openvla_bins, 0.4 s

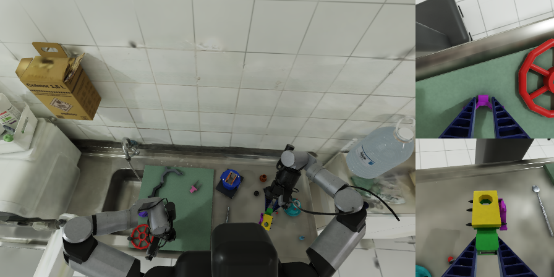R 282 331 1035, -30 90 30, -95 -32 1, 26. L -203 463 1048, -7 68 73, -95 -27 16, 23. Camera 1170, -1 -48 -88

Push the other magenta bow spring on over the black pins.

128 128 128 128 128 128 0 128 129 129 128 128 128 0
